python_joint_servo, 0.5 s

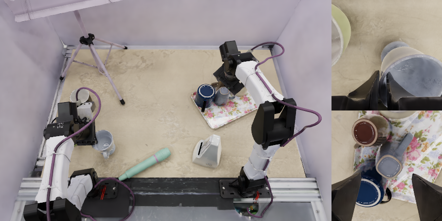R joints 12 107 94 -57 22 59, 415 -255 136, 37 -30 -88, -77 -63 -10, 74. L joints 10 52 41 -58 12 6, 171 299 104, 39 -15 -91, -2 -99 15, 7. Camera -152 18 966, 47 -1 -88, 0 -100 0
right.servo_j([0.203, 1.870, 1.646, -1.001, 0.387, 1.037])
right.gripper.move(0.074)
left.servo_j([0.170, 0.902, 0.721, -1.007, 0.216, 0.103])
left.gripper.move(0.007)

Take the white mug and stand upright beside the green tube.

right.servo_j([0.210, 1.934, 1.636, -0.996, 0.386, 1.046])
left.servo_j([0.157, 0.831, 0.612, -0.912, 0.202, 0.094])
left.gripper.move(0.000)
